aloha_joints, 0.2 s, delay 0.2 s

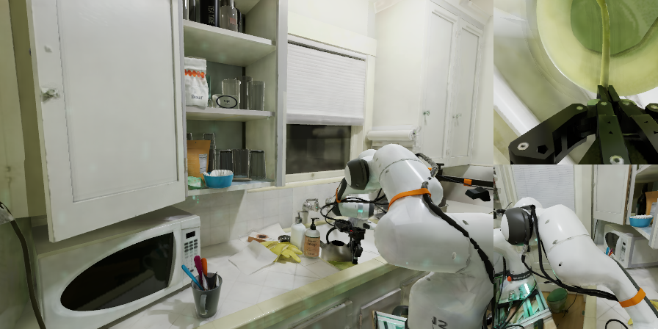R joints -73 58 -9 -77 15 125 77, 135 -674 -44, 4 16 -99, 26 -95 -15, 4. Camera 179 560 541, 39 -91 -10, -92 -39 0
[-1.270, 1.014, -0.156, -1.344, 0.266, 2.187, 1.343, 0.05]

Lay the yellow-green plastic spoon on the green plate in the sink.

[-1.284, 1.053, -0.135, -1.295, 0.287, 2.175, 1.341, 0.00]
